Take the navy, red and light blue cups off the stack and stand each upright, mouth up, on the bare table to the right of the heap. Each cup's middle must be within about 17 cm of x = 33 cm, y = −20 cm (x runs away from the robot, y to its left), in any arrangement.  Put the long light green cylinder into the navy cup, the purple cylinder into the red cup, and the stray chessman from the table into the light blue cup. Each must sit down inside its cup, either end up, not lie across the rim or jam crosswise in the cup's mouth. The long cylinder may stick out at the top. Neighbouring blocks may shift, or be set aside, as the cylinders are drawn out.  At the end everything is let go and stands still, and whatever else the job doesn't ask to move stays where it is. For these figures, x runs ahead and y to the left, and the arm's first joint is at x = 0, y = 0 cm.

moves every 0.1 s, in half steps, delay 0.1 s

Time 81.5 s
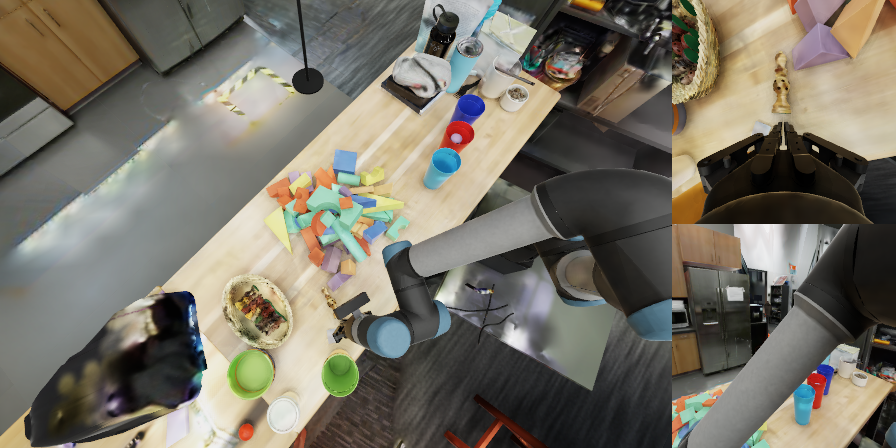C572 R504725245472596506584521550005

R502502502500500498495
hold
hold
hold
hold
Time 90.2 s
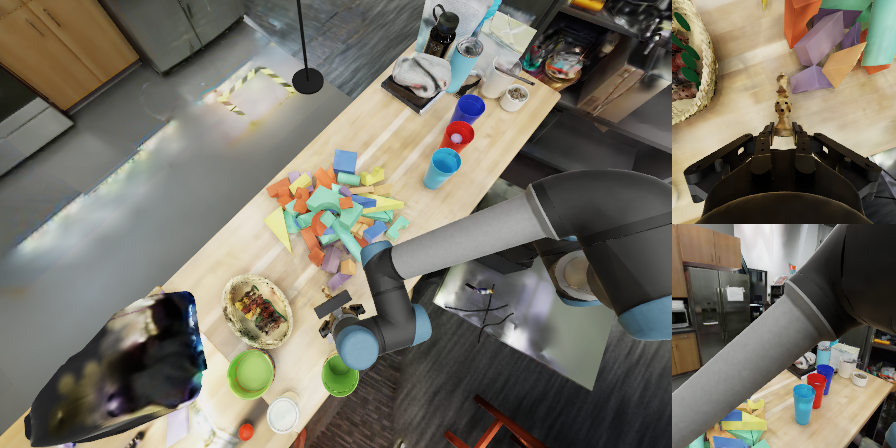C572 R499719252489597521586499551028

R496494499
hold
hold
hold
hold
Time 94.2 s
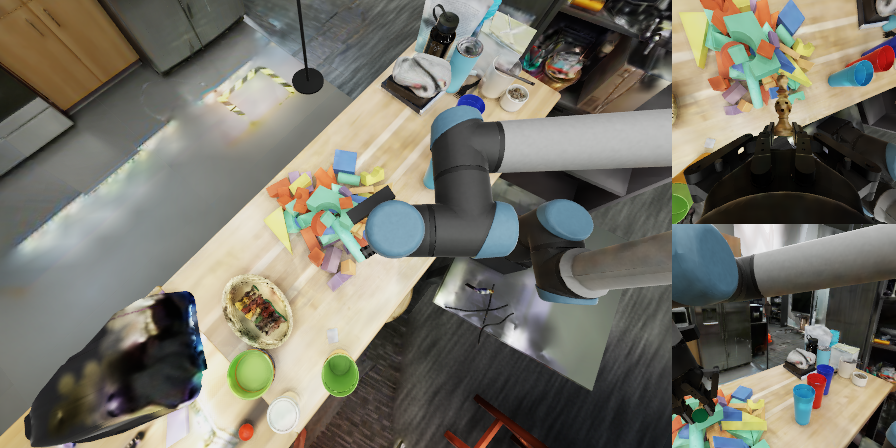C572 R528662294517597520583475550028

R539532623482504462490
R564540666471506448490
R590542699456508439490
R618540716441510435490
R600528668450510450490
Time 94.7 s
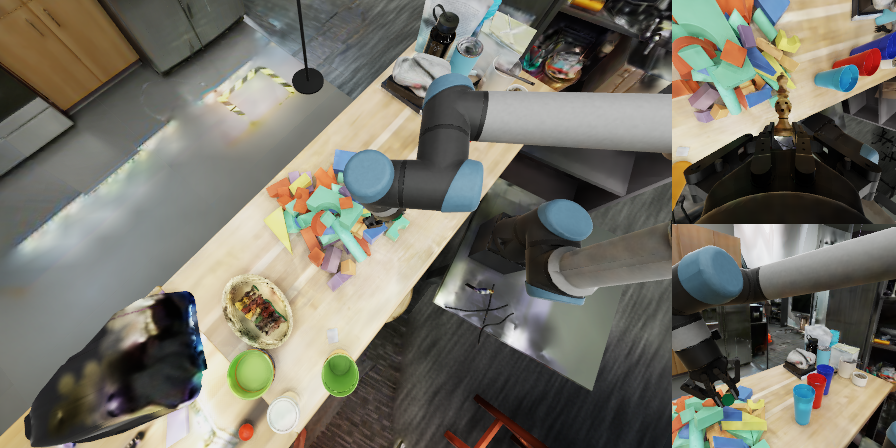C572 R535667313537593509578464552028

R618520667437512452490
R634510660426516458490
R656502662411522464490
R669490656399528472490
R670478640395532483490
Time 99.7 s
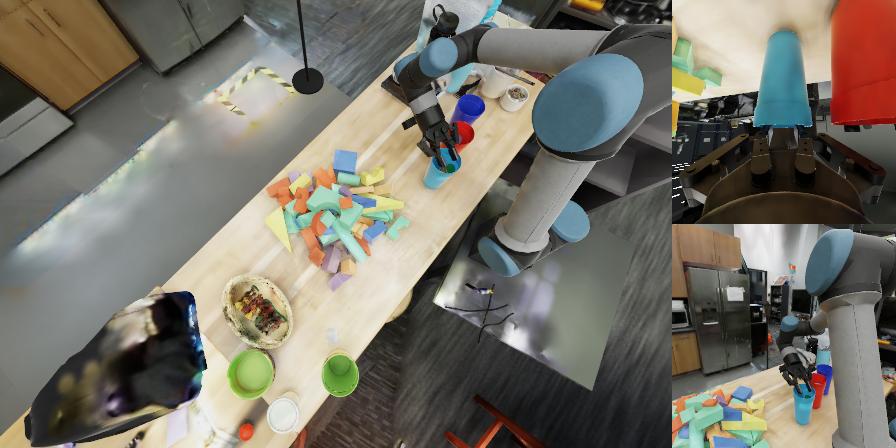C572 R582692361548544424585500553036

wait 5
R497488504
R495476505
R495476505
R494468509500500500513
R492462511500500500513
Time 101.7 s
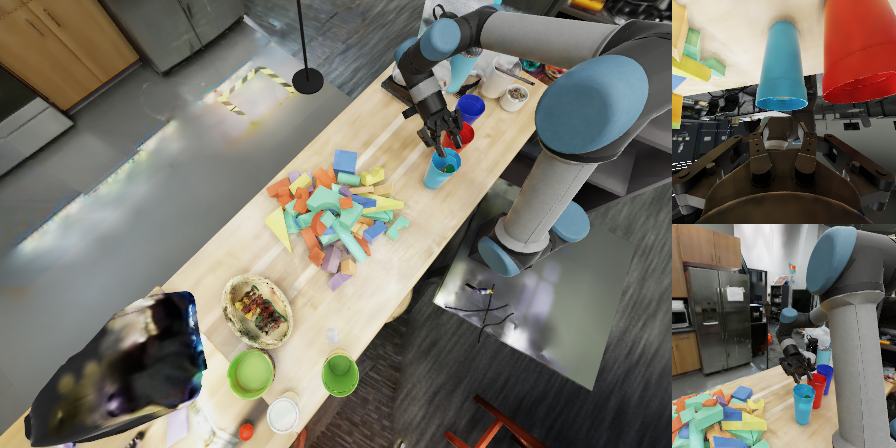C572 R580682364548543424585500553048

R498496500
hold
hold
hold
hold
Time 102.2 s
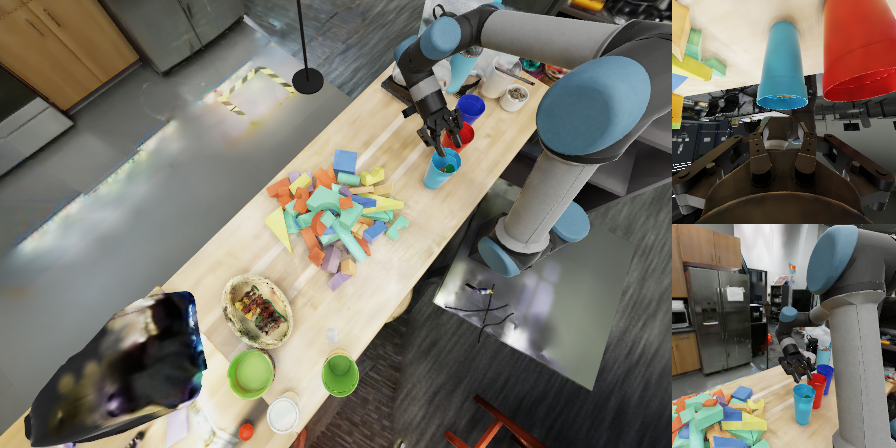C572 R580682364548544424585500553048

hold
R498504498502498498500
R492510490511492498500
R483520479525482498500
R472530464541470497500
R460540452557460498500
R446544440575452501500
R433544429590446508500
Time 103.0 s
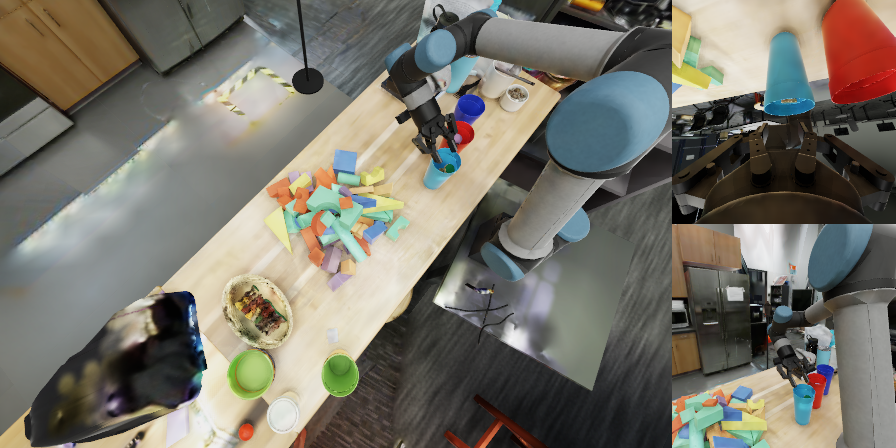C572 R576685360558556441577488563048

R419538420600444518500
R406526410608444530500
R398512400612446542500
R394494390612450555500
R394476377606454568500
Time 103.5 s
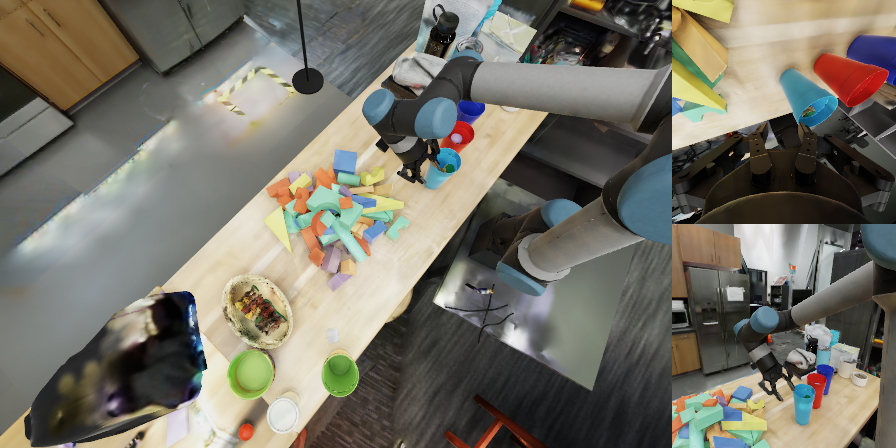C572 R562690347558581497560459568048

R402458367598460578500
R414444359585466584500
R430434357570470588500
R447430363556474585500
R465432376543480577500
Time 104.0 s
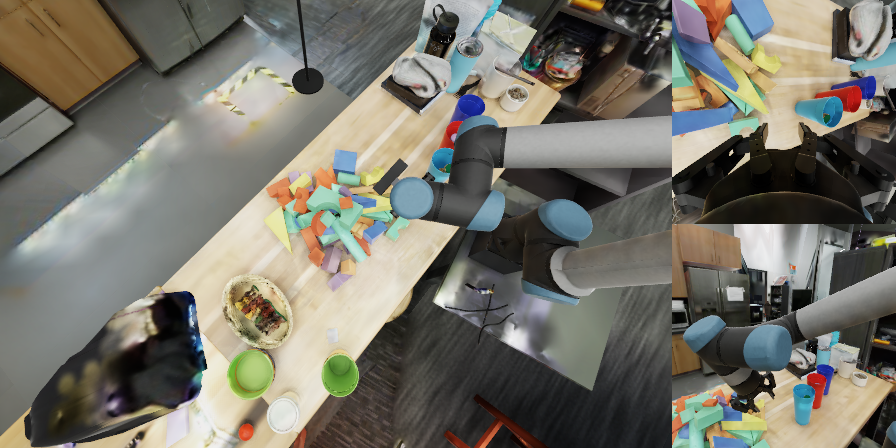C572 R549684329522588543565454560048

R480442397531484564500
R489456423520488548500
R497472451510492532500
R501486474507496518500
R502494488503498509500
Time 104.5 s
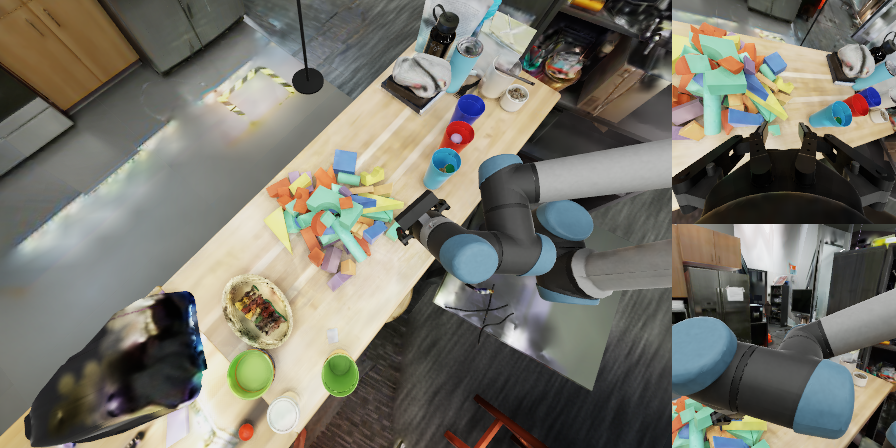C572 R546675314490582557573467560048

R503500494
R502502498
hold
hold
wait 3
R494502499502500502500
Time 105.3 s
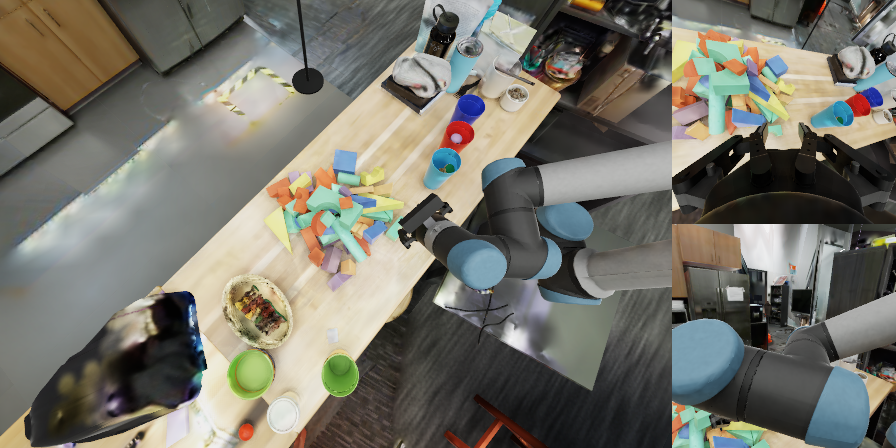C572 R546675313489581557573468560048

R483510493501500504500
R466520484502498511500
R446534472503496517500
R430548459504496523500
R418562447505494529500
R412572436506494534500
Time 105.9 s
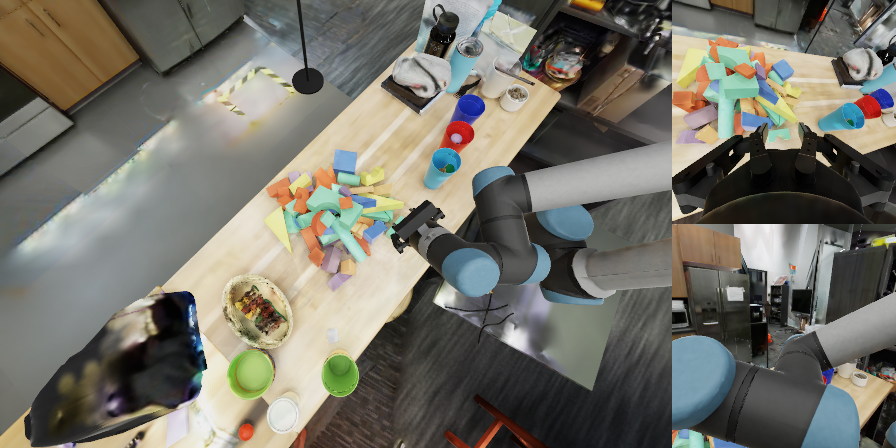C572 R540678310483579558575472560048

R414580426505492538500
R419584418503492539500
R430584414501492539500
R442582414501492539500
R456576419500494536500
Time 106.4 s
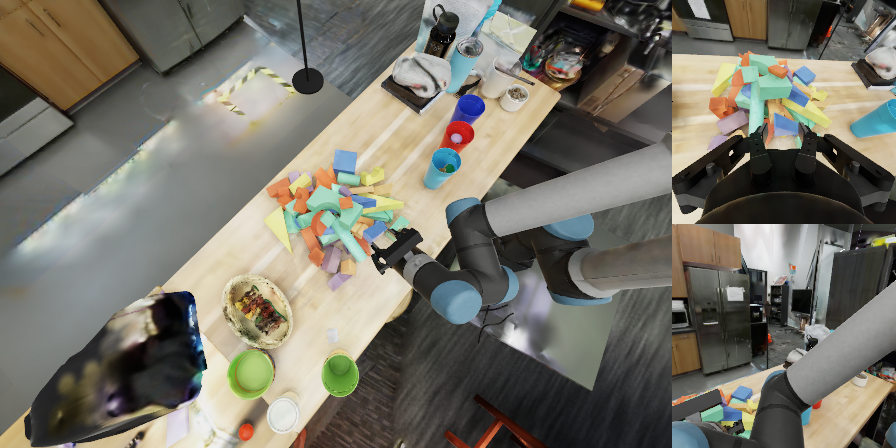C572 R526691298464572559577487563048

R468568427498494532500
R478556439497496526500
R488542455498496520500
R493528470498498512500
R497518483499498508500
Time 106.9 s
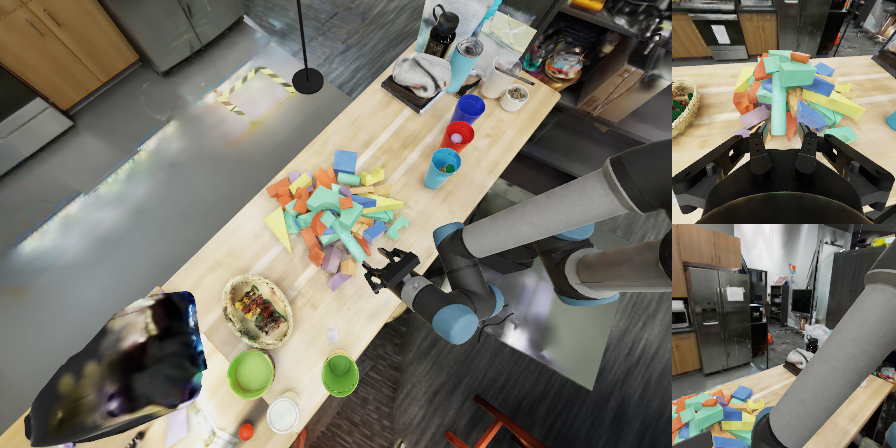C572 R523699289453567558576498565048

R497510491
R499506496
R498504498
hold
hold
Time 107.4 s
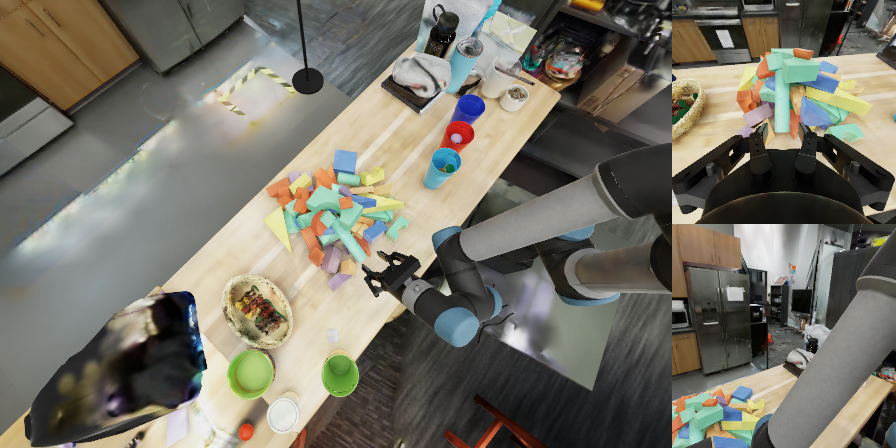C572 R522700288451566557576500565048

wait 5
R495510503
R493520507
R488532510500502500500
R486538512
R483542513
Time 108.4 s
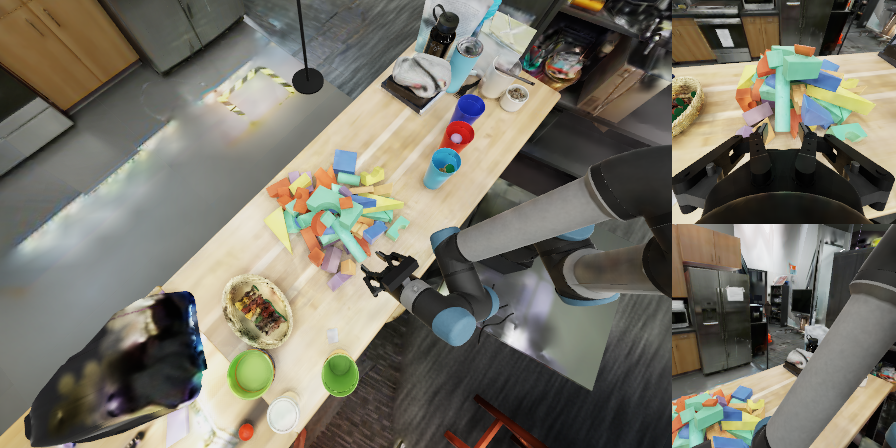C572 R521704288451566557576500565048

R483544513
R481544515500504500500
R483540513
R483536517
R480534521
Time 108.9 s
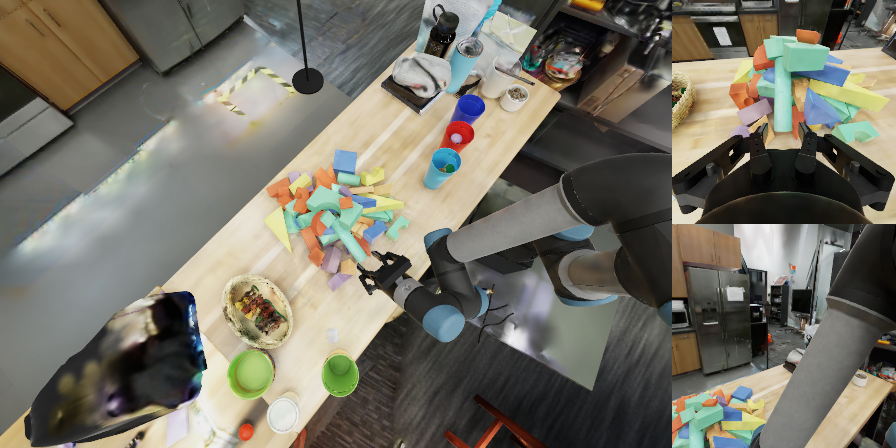C572 R519709290452566558576500564048

R479534525
R477534526
R477534528
R479530525
R485522518500500500460
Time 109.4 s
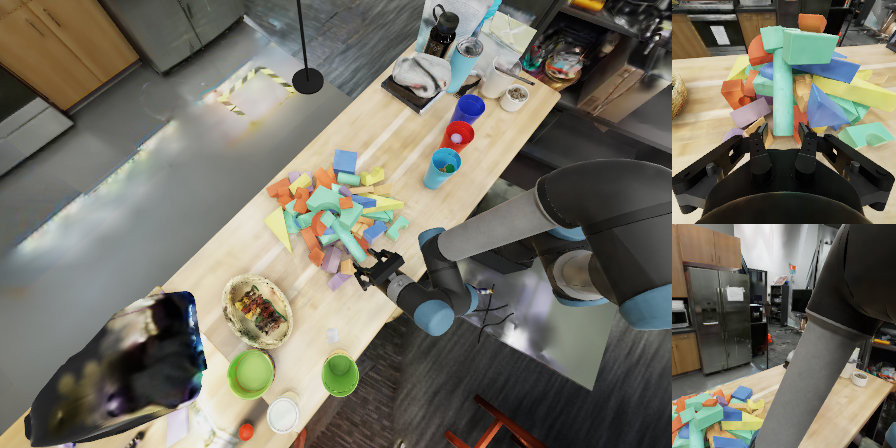C572 R516715293452566558577499564048

R490514512500500500460
R493508507500500500460
R495502505
R495500503500500502467
R497500504500500502472
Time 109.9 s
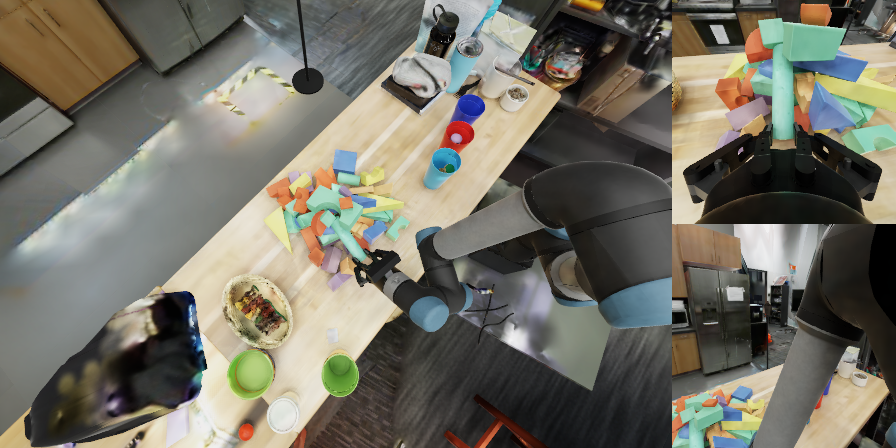C572 R515717295452566558577499564029

R497500504500500502472
R498500502500502500472
hold
hold
hold
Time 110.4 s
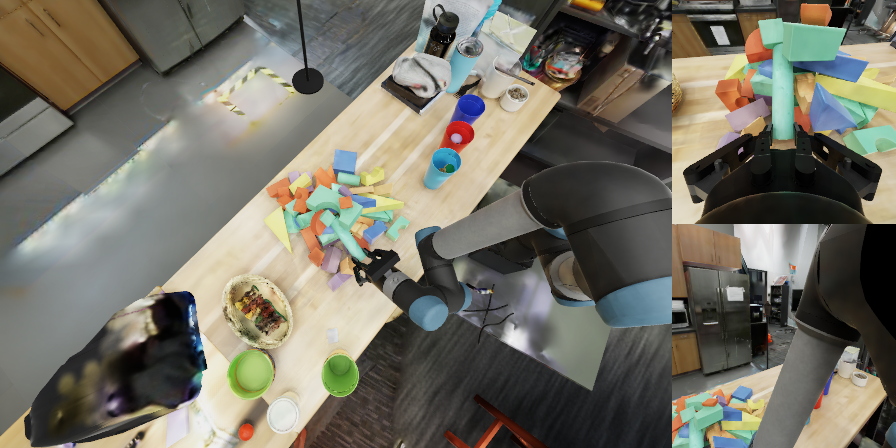C572 R515717295452566558577500564029

hold
R510500490
R516502480498500500490
R520504477
R526504470494498497490
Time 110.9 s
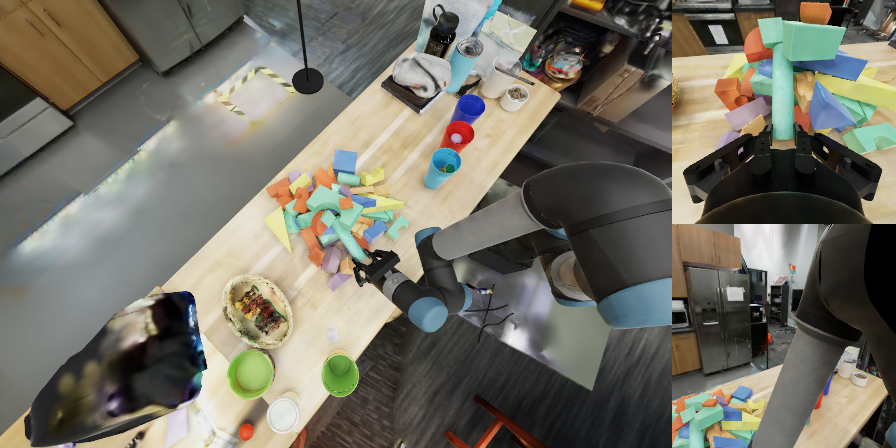C572 R516717294453566558577500563029

R528502466491498492490
R531502463490498490490
R533500461488498490490
R536500460486500489490
R533498461488500490490
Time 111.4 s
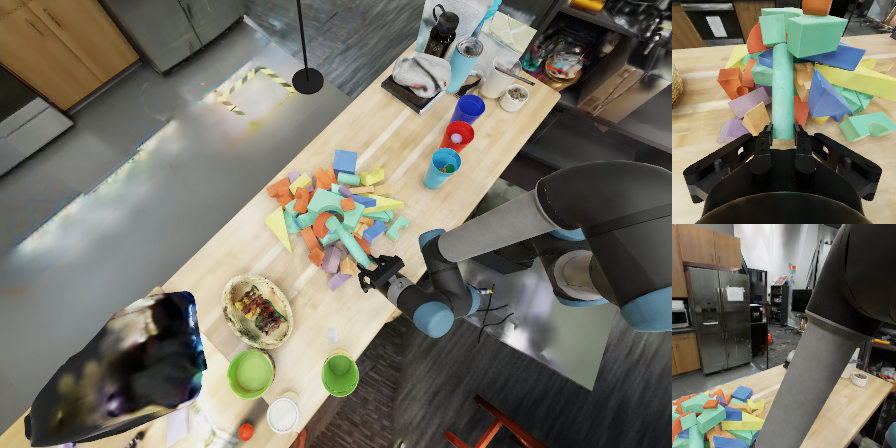C572 R520718289455570555577499564029

R533496461488500490490
R533492461488500490490
R533490461488498490490
R533488461488498490490
R533488463487498492490
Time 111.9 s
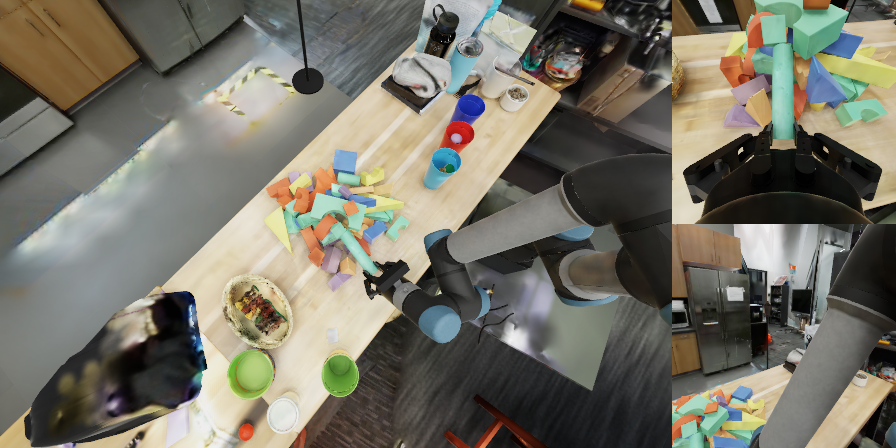C572 R524717284459576551577499563029

R531488465487498492490
R528488468489500492490
R523480474487500492490
R520472477488500490490
R516464480486500489490
